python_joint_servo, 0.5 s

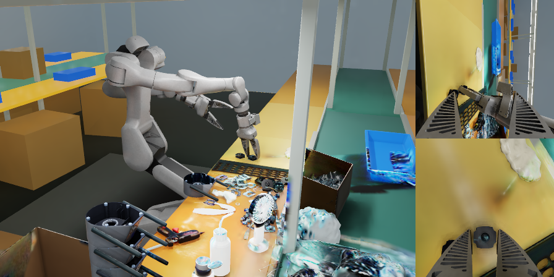R joints -8 18 -89 -42 63 -68 9, 527 205 24, 19 19 -96, 90 -42 9, 57. L joints 153 -18 -14 -163 -97 21 25, 362 263 192, 93 1 -38, 38 -1 93, 119. Camera 955 -1670 813, -32 88 -34, 94 34 0
right.servo_j([-0.141, 0.319, -1.552, -0.741, 1.105, -1.195, 0.151])
right.gripper.move(0.057)
left.servo_j([2.664, -0.319, -0.244, -2.839, -1.693, 0.372, 0.445])
left.gripper.move(0.119)

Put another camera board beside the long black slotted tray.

right.servo_j([-0.117, 0.330, -1.599, -0.725, 1.162, -1.172, 0.147])
